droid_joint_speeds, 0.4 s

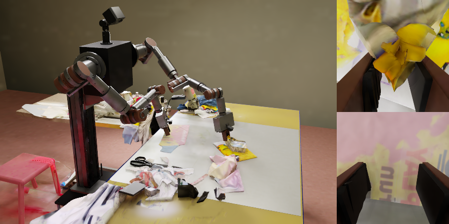R joints -54 113 31 -70 4 94 58, 293 104 47, 33 11 -94, 30 -95 0, 42. L joints -140 -102 123 -39 -15 73 -19, 661 127 50, 24 -11 -96, -40 -91 1, 22. Camera 941 -1679 873, -32 88 -34, 94 34 0

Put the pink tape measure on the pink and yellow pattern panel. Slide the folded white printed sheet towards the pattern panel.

[0.17, -0.62, 0.18, -0.71, 0.49, 0.35, -0.26, 0.43, 0.04, 0.09, 0.18, -0.12, -0.11, -0.04, -0.07, 1.00]
